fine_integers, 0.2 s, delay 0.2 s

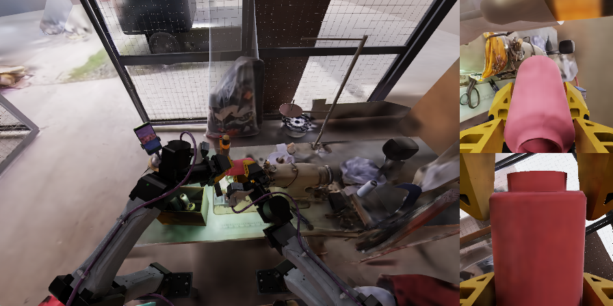R 297 -77 687, 85 46 26, -3 -45 89, 52. L 279 -27 710, 40 -83 -39, -2 -43 90, 48. Camera -59 -34 1196, 64 -1 -77, -3 -100 -2
29672,-7682,68689,11005,12196,20127,5247,27945,-2681,71033,19831,2365,4256,4772

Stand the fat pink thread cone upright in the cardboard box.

29672,-7682,68689,11005,12196,20127,7998,27836,-2649,71251,19802,2255,4235,484
